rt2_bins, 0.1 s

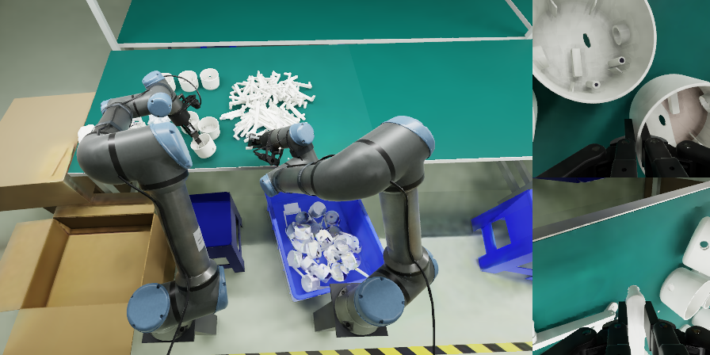R 617 38 86, 39 58 -72, 0 78 63, 16. L 673 273 48, -20 -36 -91, -74 -56 38, 5. Camera -91 -3 1043, 50 -1 -87, -3 -100 0

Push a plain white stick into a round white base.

0 124 131 126 139 134 121 255 128 128 128 128 128 128 255
